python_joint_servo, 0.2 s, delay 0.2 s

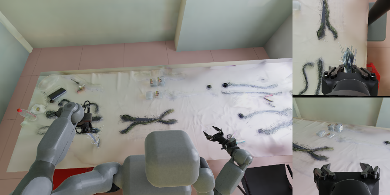R joints 84 -75 -87 116 5 -28 -79, 300 -442 216, 76 33 -56, 39 -92 -1, 89. L joints 48 59 -16 -120 -53 4 68, 276 378 446, 3 -1 -100, -100 0 -3, 23. Camera -29 26 1393, 48 -1 -88, -6 -100 -2
right.servo_j([1.470, -1.303, -1.510, 2.030, 0.079, -0.497, -1.379])
right.gripper.move(0.089)
left.servo_j([0.833, 1.026, -0.277, -2.092, -0.933, 0.074, 1.184])
left.gripper.move(0.023)

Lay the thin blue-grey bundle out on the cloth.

left.servo_j([0.879, 1.008, -0.372, -2.157, -1.050, 0.149, 1.126])
left.gripper.move(0.000)
